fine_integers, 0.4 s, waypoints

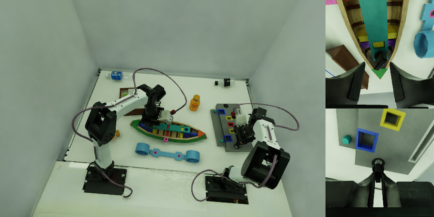R 204 -388 79, 19 7 -98, 34 -94 0, 11. L 282 116 110, -4 -15 -99, -99 17 2, 53. Camera -195 21 944, 56 2 -83, 7 -100 2
20430,-38800,7919,-30453,-5375,-3099,1069,28168,11622,11021,19468,-22967,1305,5306

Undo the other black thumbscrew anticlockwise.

20442,-38813,7947,-30462,-5376,-3101,0,27845,10341,11360,18494,-23222,1793,5420
